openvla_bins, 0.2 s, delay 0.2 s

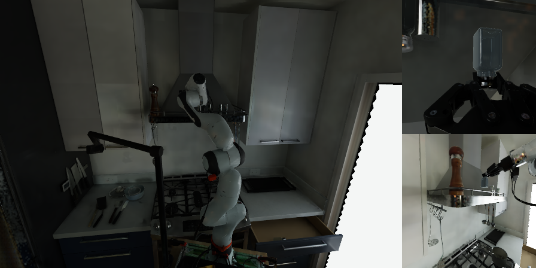R -106 -279 1283, -29 7 96, -95 8 -29, 35. Camera 1051, 1 -96 -29

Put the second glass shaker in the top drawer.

134 138 107 128 129 129 1
